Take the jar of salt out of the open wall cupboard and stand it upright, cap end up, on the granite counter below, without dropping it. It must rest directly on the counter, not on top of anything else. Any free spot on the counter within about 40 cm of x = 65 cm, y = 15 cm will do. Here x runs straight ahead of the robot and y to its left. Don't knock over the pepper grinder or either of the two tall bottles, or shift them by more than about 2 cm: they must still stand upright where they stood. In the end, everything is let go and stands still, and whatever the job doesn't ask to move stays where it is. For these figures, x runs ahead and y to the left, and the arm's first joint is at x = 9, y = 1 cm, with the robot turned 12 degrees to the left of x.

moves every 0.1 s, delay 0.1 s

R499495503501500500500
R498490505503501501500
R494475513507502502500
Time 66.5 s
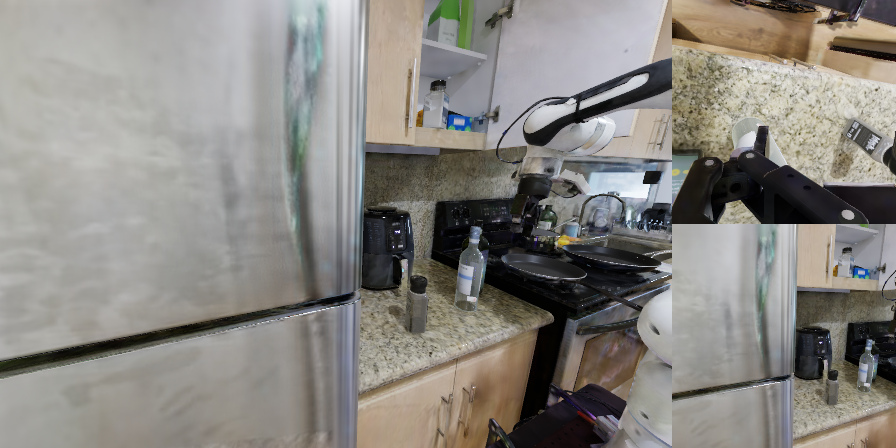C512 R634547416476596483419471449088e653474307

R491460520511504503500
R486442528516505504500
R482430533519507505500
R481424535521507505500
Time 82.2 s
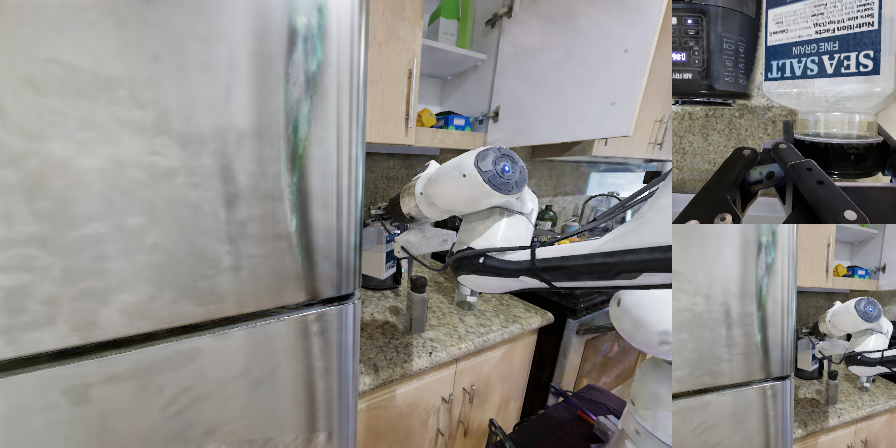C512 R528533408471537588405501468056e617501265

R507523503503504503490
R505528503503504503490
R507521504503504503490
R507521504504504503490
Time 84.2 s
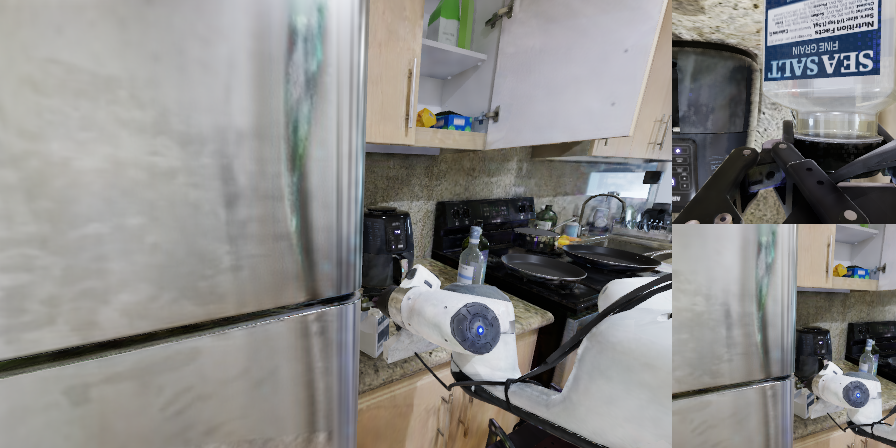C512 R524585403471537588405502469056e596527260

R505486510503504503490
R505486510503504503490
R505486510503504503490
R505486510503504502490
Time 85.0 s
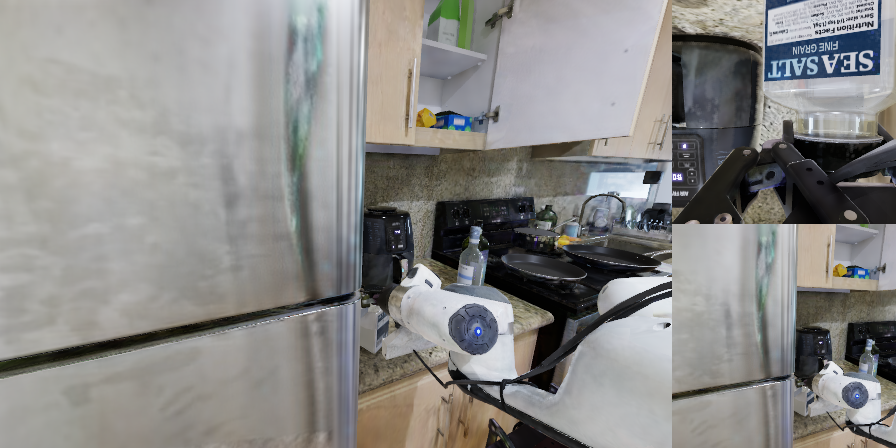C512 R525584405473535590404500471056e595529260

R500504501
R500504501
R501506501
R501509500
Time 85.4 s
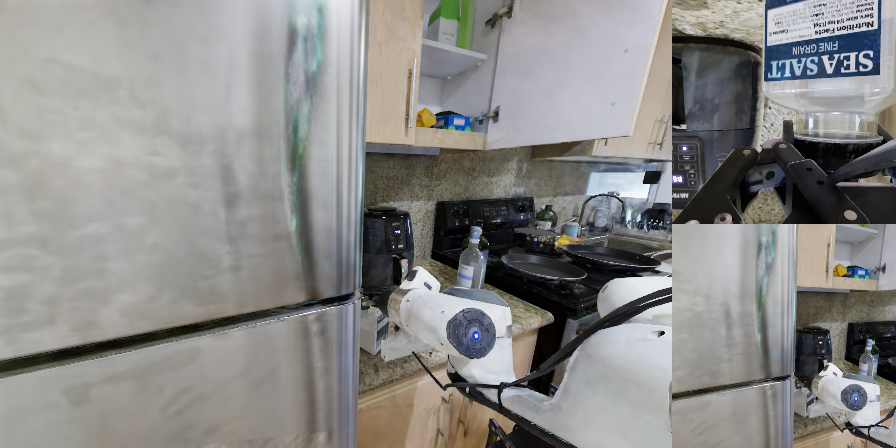C512 R525585406473534590404500471056e594531260

R501509500
R501509500
R502509499
R502509499
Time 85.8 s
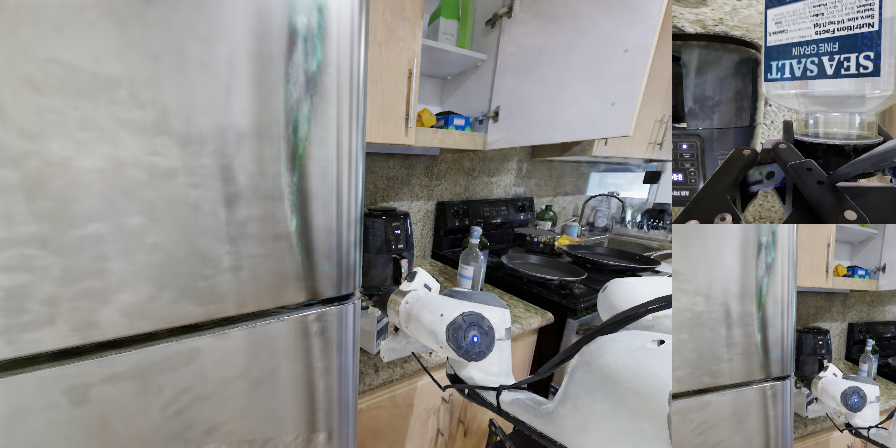C512 R525585406473533590404500471056e594533259

R502509499
R502509499
R502509499
R502509499
R502509499
R502509499
R502509499
R502509499
R502509499
R502509498
R502509498
R502509498499500499532
R502509498499500499532
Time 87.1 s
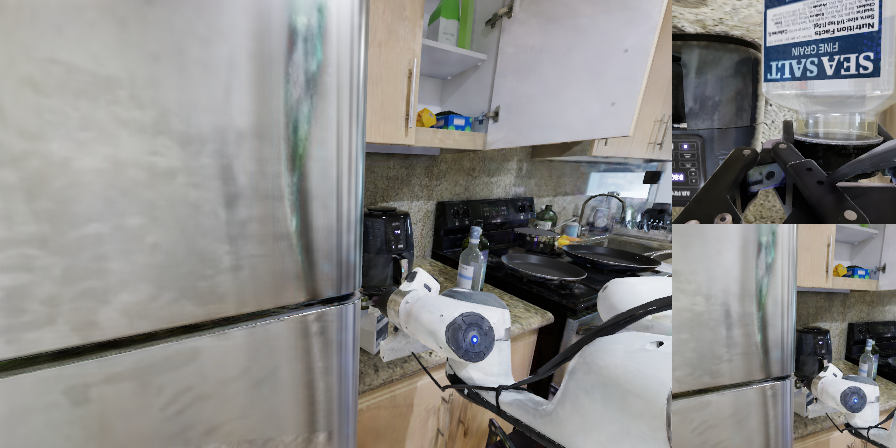C512 R525585406473533591404500472056e594533259

R502509498499500499532
R501504499499500499524
R499497500500500500515
R499494500500500500505
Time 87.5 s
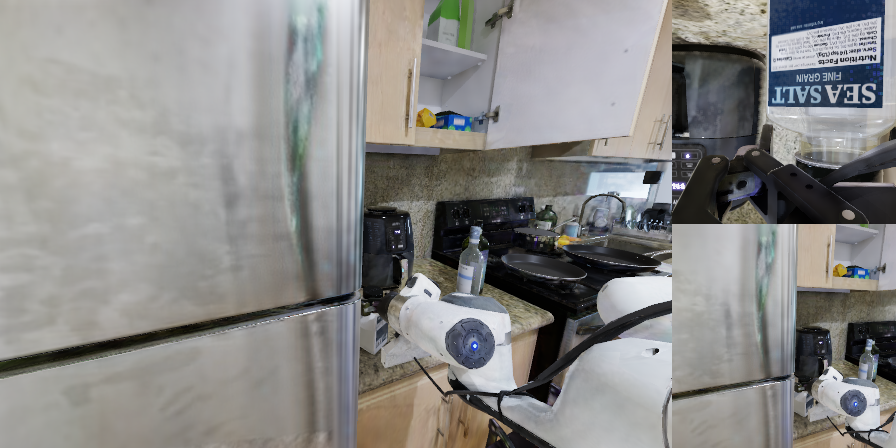C512 R525589406474534590404500472086e594534259

R499494500
R500494501
R500495501
R500497500
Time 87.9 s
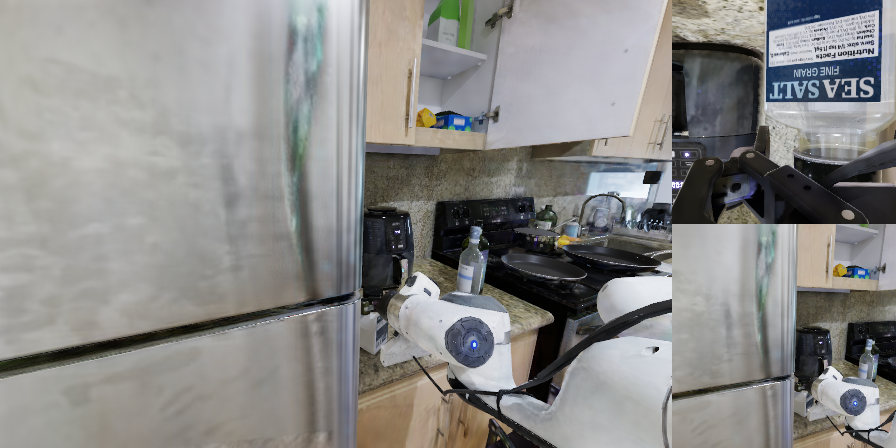C512 R525588406474534590404500472088e594534259

hold
hold
R501501499
R503494493
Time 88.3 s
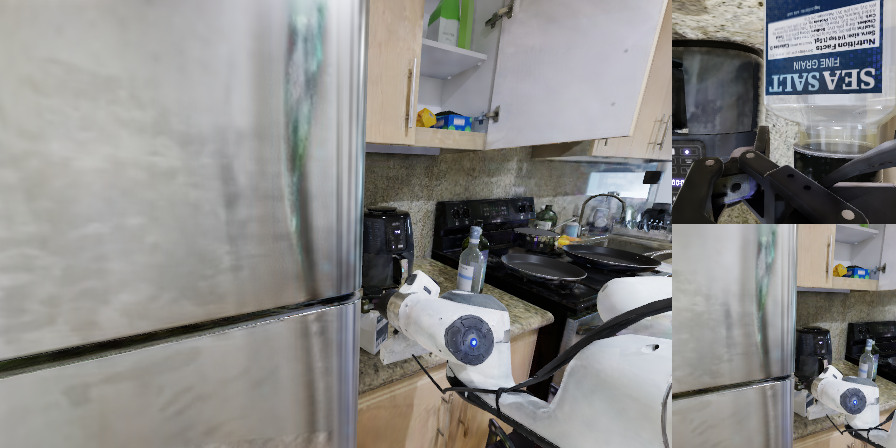C512 R525587406474534590404500472088e594533259

R504487487
R508473475
R512462463
R515463462
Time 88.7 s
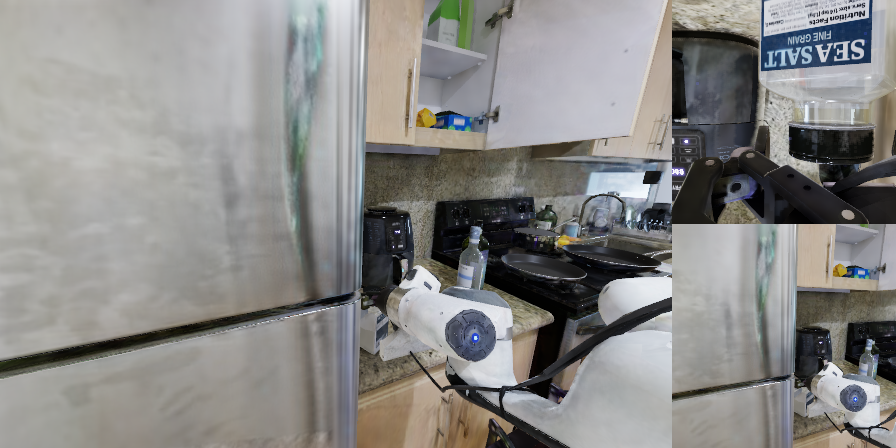C512 R524581404474533591404500472088e598531258

R516470465
R515485478
R512495490
R508500499
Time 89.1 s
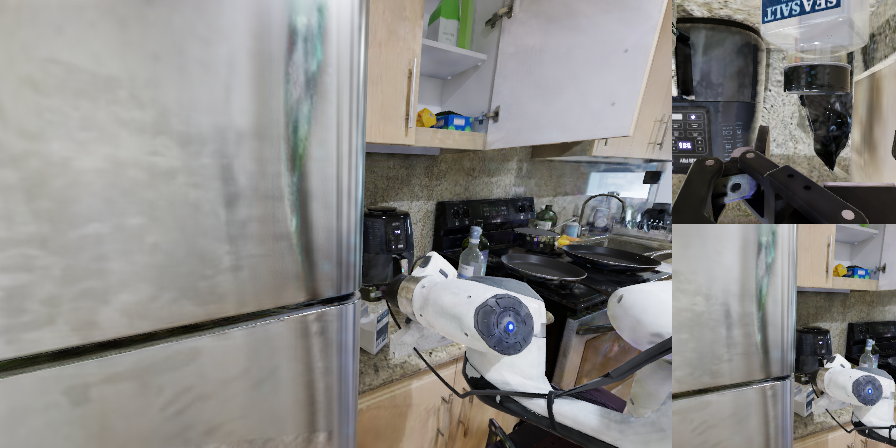C512 R527572394473534590404500472088e613526253

R506500502
R504500502
R503499501
R502499501
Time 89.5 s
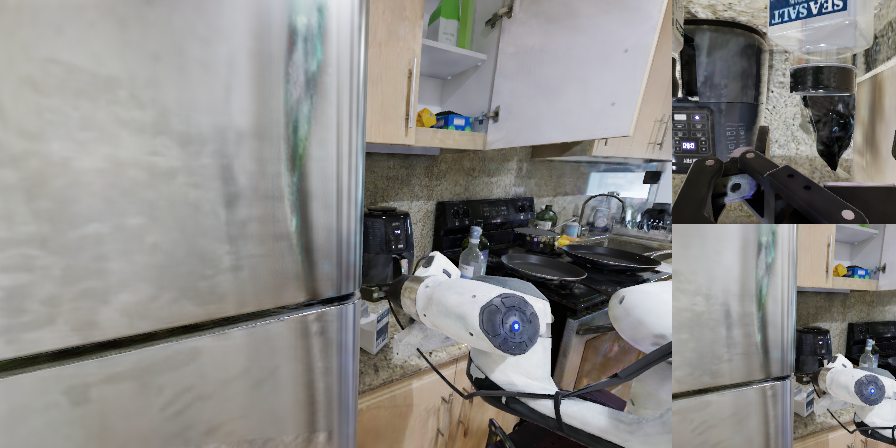C512 R528572394474534590404500472088e614526252

hold
hold
hold
hold
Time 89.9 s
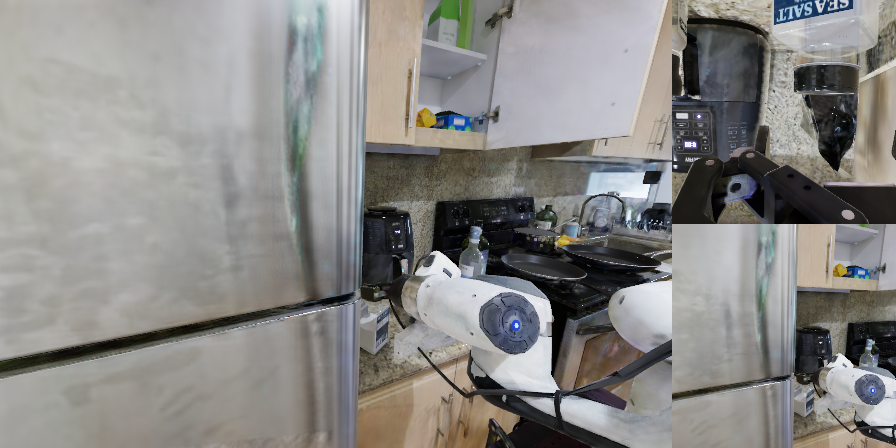C512 R528572394474534590404501472088e614526252

hold
hold
hold
hold
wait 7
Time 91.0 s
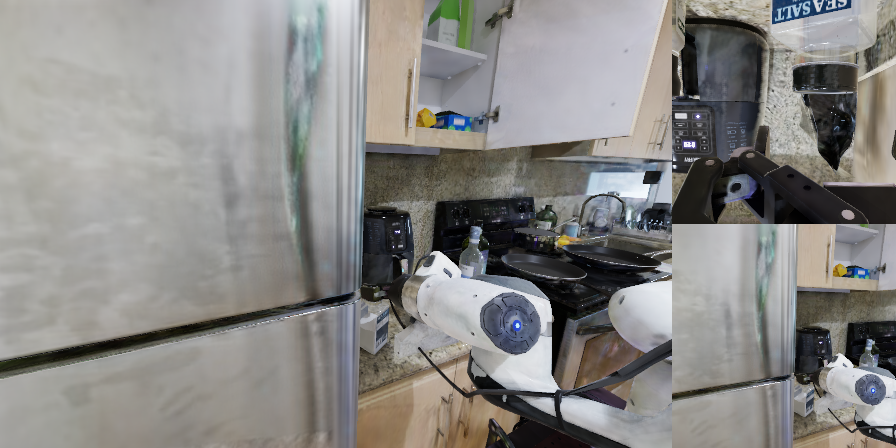C512 R528572394474534590404500472088e614526252

done
